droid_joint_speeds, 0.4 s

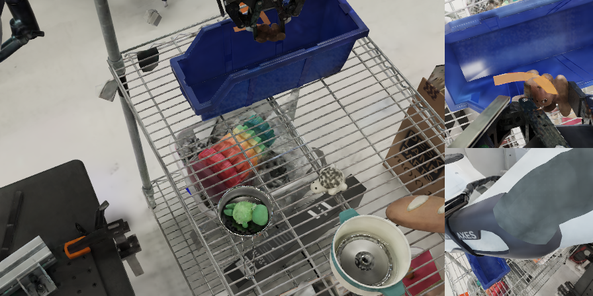R joints 41 50 -21 -73 16 128 123, 707 349 186, 15 2 -99, 96 -22 14, 44. Camera 365 -259 904, 20 49 -85, 92 -39 0

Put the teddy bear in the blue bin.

[0.03, 0.05, -0.01, 0.05, 0.00, 0.05, 0.05, 0.95]
